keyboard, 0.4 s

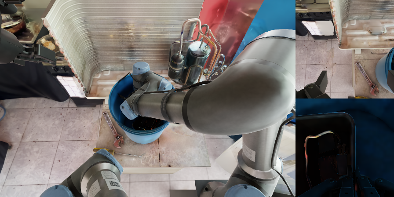R -21 793 365, 0 96 -29, -78 18 59, 5. L -316 340 326, 1 88 47, 100 -2 1, 88. Camera 875, 1 86 51, 100 -2 0

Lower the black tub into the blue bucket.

R> f11 x2
